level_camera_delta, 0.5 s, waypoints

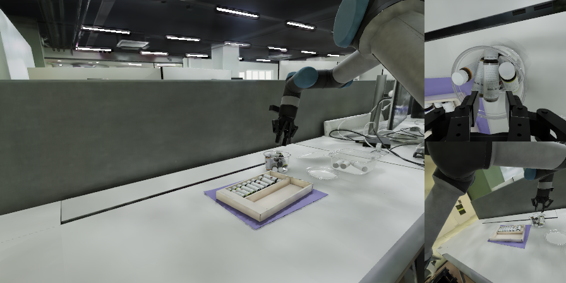R 299 221 933, -25 94 -24, 88 32 35, 30. Camera 346, -1 22 97, 100 3 0

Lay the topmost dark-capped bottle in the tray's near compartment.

R489549474500500500501
